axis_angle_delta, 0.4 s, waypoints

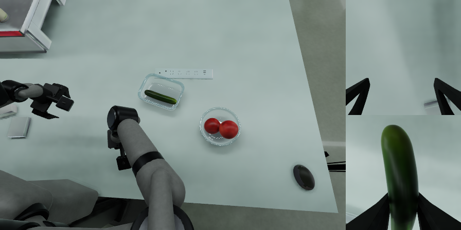R 293 -142 108, -3 2 -100, -49 87 3, 34. L 336 173 140, -1 0 -100, -100 2 1, 89. Base. Camera 247 -376 758, 29 16 -94, 32 -95 -6

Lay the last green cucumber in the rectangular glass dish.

right position: 6.9 -1.1 2.6; rotation: -0.03 -0.01 -1.00 29.3; gripper: 2.8
left position: 0.0 0.0 0.0; rotation: 0.21 -0.85 0.49 0.4
base: 0.0 0.0 0.0
